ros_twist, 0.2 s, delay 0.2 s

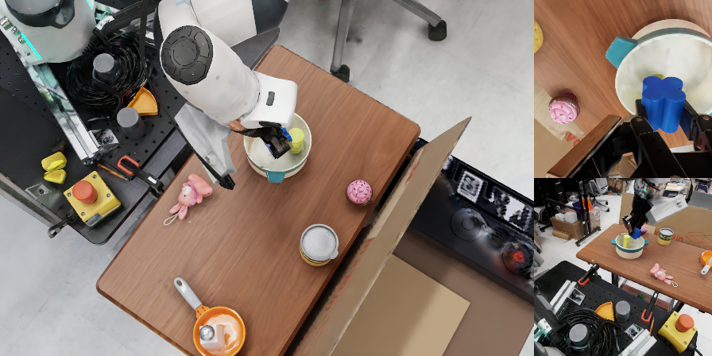R 512 61 109, 22 26 -94, -93 34 -12, 35. Camera 733 -250 1041, -19 24 -95, 78 62 0

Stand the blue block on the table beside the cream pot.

twist: {linear: {x: 0.000, y: 0.001, z: 0.004}, angular: {x: 0.00, y: 0.00, z: 0.00}}
gripper: {position: 0.000}
